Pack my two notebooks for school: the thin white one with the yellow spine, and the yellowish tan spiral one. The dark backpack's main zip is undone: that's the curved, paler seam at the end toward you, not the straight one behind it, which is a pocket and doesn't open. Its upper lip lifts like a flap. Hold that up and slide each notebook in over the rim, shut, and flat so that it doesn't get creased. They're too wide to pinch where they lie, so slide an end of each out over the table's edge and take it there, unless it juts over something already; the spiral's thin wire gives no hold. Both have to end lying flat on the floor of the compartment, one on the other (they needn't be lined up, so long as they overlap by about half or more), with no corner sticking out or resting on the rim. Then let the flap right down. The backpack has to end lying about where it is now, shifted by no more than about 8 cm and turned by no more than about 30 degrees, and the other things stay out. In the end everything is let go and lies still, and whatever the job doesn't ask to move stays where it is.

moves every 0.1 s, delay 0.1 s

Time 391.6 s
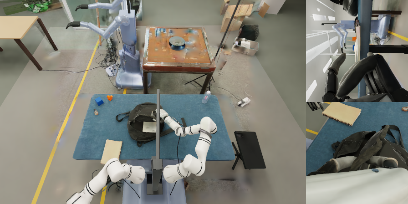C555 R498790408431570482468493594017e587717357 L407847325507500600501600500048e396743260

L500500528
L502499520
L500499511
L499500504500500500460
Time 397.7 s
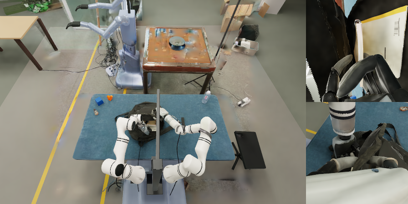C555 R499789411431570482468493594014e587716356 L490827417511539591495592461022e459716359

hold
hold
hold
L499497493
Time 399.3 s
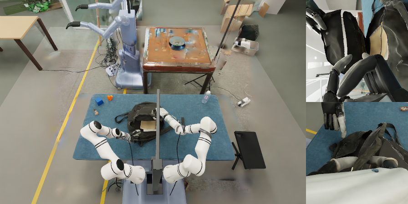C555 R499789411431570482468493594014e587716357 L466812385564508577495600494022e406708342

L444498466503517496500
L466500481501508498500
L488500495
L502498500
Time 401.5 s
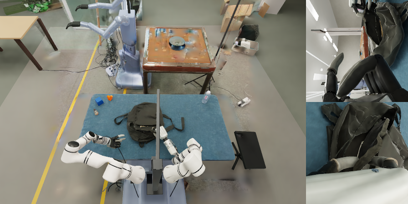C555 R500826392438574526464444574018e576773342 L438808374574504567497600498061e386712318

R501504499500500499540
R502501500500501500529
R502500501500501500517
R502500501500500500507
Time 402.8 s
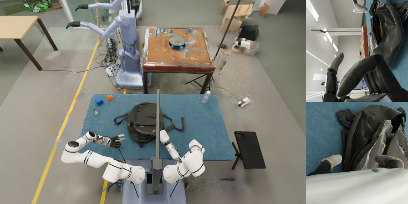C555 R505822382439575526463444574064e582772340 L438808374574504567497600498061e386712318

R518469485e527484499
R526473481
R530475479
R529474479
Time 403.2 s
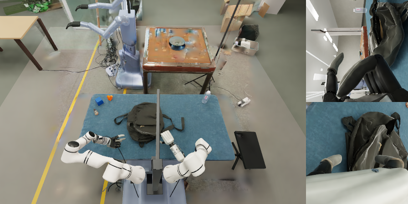C555 R512811375439575526463444574064e591766340 L438808374574504567497600498061e386712318

R517485488
R505496497
hold
hold
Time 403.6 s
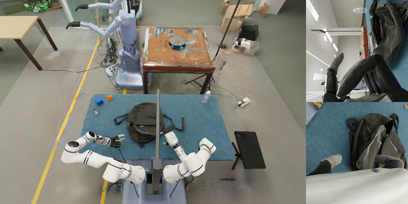C555 R518806371439575526463444574064e596762339 L438808374574504567497600498061e386712318

hold
hold
hold
hold
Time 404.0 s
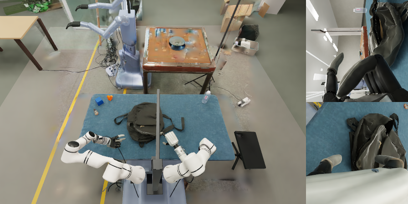C555 R518806371439575526463444574064e596762339 L438808374574504567497600498061e386712318

hold
hold
hold
hold
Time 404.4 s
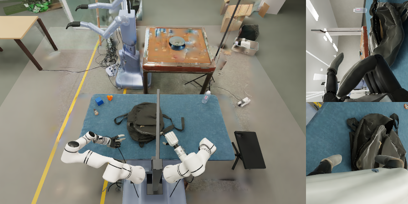C555 R518806371439575526463444574064e596762339 L438808374574504567497600498061e386712318

hold
hold
hold
hold
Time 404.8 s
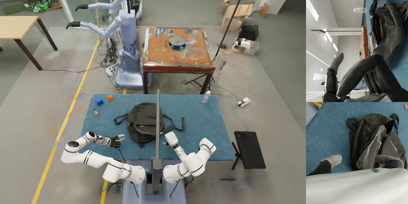C555 R518806371439575526463444574064e596762339 L438808374574504567497600498061e386712318

done
